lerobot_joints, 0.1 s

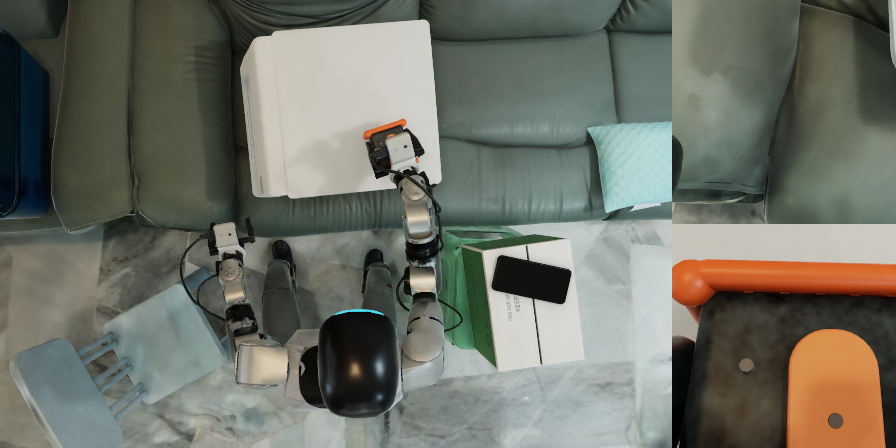R joints -54 -19 4 5 4 65 15, 414 -86 801, 74 29 -60, 36 -93 0, 75. L joints -6 8 14 26 -9 6 -6, 213 280 630, 71 18 -68, 19 -98 -7, 78. Camera 274 24 1900, -4 0 -100, 4 -100 0
{"right_j1.pos": -54.5, "right_j2.pos": -18.6, "right_j3.pos": 3.6, "right_j4.pos": 5.2, "right_j5.pos": 4.1, "right_j6.pos": 64.7, "right_j7.pos": 15.3, "right_grip.pos": 96, "left_j1.pos": -5.9, "left_j2.pos": 7.7, "left_j3.pos": 14.0, "left_j4.pos": 26.2, "left_j5.pos": -9.2, "left_j6.pos": 5.9, "left_j7.pos": -6.4, "left_grip.pos": 100}

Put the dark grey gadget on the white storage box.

{"right_j1.pos": -62.6, "right_j2.pos": -20.0, "right_j3.pos": 9.7, "right_j4.pos": 20.4, "right_j5.pos": 5.2, "right_j6.pos": 53.1, "right_j7.pos": 24.8, "right_grip.pos": 43, "left_j1.pos": -5.9, "left_j2.pos": 7.7, "left_j3.pos": 14.0, "left_j4.pos": 26.2, "left_j5.pos": -9.2, "left_j6.pos": 5.9, "left_j7.pos": -6.4, "left_grip.pos": 100}
